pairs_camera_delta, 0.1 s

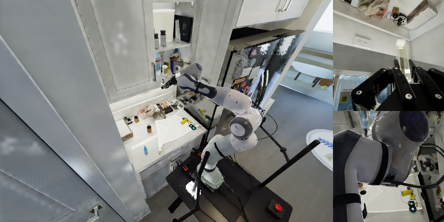R -26 -200 1086, -70 25 67, -43 60 -67, 23. Camera 1099, 0 -75 -66

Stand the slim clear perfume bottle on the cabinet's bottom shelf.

position x=+26 y=-56 z=-7 rotation rx=-1.6 ry=+10.9 rz=+8.2 grip=-22
